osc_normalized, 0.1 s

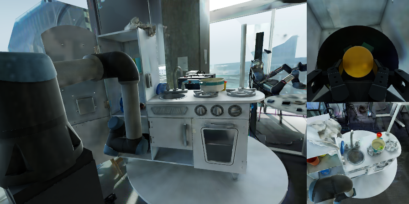R 577 290 160, 68 13 -72, 19 -98 0, 56. Camera -83 -371 646, 77 59 -24, 58 -81 -10

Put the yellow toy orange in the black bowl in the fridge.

[-0.001, 0.003, -0.007, -0.004, 0.008, -0.035, 0.61]
